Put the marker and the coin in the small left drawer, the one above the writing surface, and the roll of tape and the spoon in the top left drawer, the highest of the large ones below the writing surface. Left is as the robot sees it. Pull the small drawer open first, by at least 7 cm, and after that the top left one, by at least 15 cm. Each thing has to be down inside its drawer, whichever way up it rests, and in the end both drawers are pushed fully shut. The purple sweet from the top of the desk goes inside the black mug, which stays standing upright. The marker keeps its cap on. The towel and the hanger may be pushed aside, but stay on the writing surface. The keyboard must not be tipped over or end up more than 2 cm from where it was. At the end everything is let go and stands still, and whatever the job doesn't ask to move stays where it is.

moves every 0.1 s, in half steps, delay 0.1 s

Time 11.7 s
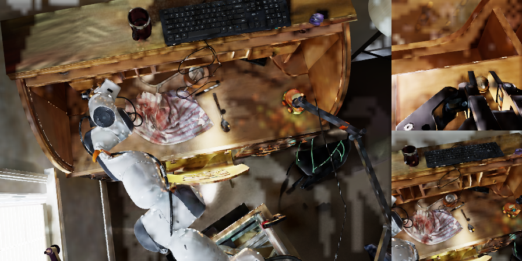C577 R396800369466574558406478474022e480725240

R515500465
R520500434
R526500403
R529500379494500499490
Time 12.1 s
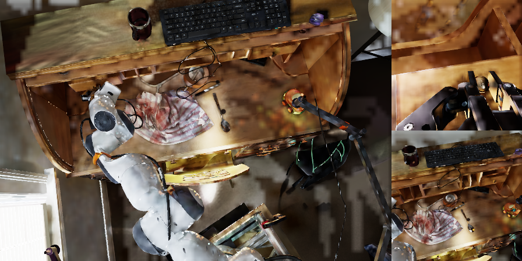C577 R397800367466572561406478474022e480723237

R530500365492500499490
R529500377492500499490
R527500391492500499490
R522498412492500499490
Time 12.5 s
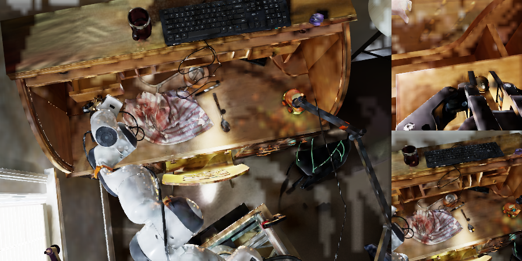C577 R399800354467572561406478474022e479714230

R520498428494500499490
R517498440494500499490
R515498446
R514498457
